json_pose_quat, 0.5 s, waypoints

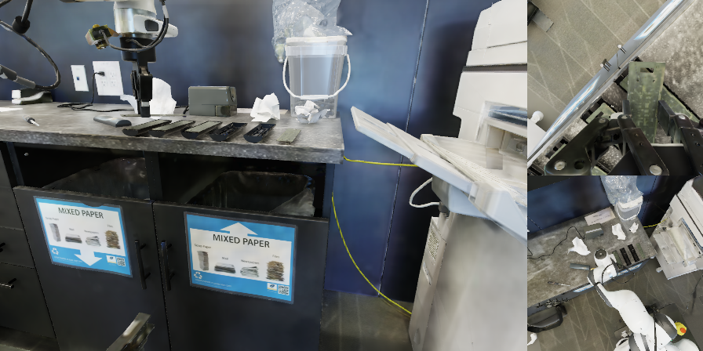R 693 176 54, -4 3 -100, 73 68 0, 36. Camera 26 -262 149, 92 19 -33, 20 -98 1
{"arm": {"position": [0.693, 0.176, 0.054], "rotation": [0.025, -0.401, -0.916, -0.008], "gripper": 0.036}}

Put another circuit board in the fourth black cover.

{"arm": {"position": [0.707, 0.015, 0.058], "rotation": [0.017, -0.132, -0.991, -0.004], "gripper": 0.000}}
